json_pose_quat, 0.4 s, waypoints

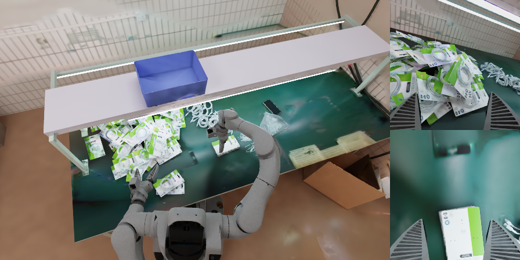R 571 -176 111, 2 2 -100, 95 30 2, 114. L 355 257 173, 93 -1 -36, 12 -94 31, 119. Camera -135 -12 1396, 53 0 -85, 3 -100 2
{"right": {"position": [0.571, -0.176, 0.111], "rotation": [0.001, 0.592, 0.806, 0.014], "gripper": 0.114}, "left": {"position": [0.355, 0.257, 0.173], "rotation": [0.098, 0.814, 0.138, 0.556], "gripper": 0.119}}

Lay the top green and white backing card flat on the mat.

{"right": {"position": [0.598, -0.204, 0.108], "rotation": [0.001, 0.542, 0.840, 0.000], "gripper": 0.115}}
